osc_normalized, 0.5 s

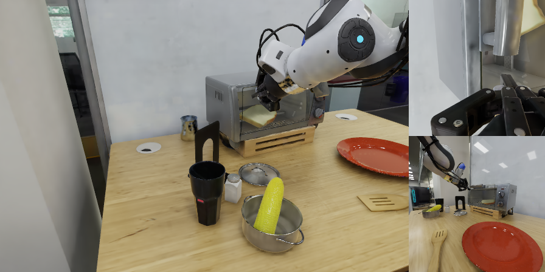R 710 -70 221, 79 -39 -47, -44 17 -88, 0. Camera 308 528 407, 66 -63 -41, -70 -72 -3

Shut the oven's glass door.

[0.080, -0.030, -0.004, -0.001, 0.004, -0.009, 1.00]
